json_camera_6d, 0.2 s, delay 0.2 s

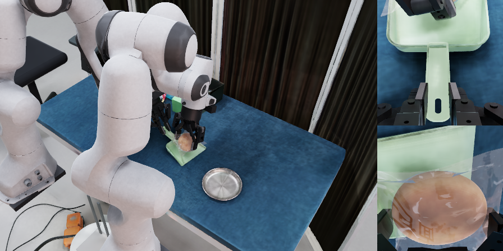R -12 64 1323, -18 88 44, 68 43 -59, 79. L -94 11 1405, 42 87 24, -72 49 -49, 18. Camera 1016, 0 -72 -69
{"right": {"position": [-0.012, 0.064, 1.323], "rotation": [0.711, -0.194, 0.676, 0.680, 0.431, -0.592], "gripper": 0.079}, "left": {"position": [-0.094, 0.011, 1.405], "rotation": [0.547, -0.031, -0.837, -0.723, 0.486, -0.491], "gripper": 0.018}}

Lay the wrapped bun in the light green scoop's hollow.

{"right": {"position": [-0.014, 0.086, 1.341], "rotation": [0.702, -0.194, 0.685, 0.689, 0.427, -0.586], "gripper": 0.079}, "left": {"position": [-0.094, 0.011, 1.405], "rotation": [0.546, -0.030, -0.837, -0.723, 0.487, -0.490], "gripper": 0.000}}
